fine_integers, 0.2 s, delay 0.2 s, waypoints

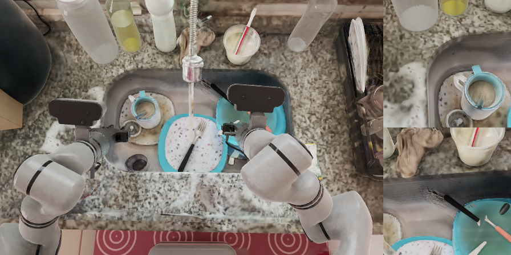R 431 -105 245, 44 2 -90, -3 -100 -4, 28. L 426 199 219, 50 -5 -86, -8 -100 2, 29. Camera 223 3 909, 29 1 -96, 1 -100 0
43115,-10543,24546,-30280,585,-7051,2820,42581,19908,21918,29971,-1121,8056,2873

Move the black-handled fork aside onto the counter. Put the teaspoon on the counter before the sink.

39196,-2420,16754,-31022,5739,-3270,2785,42305,16068,17771,30838,-32,5936,2820
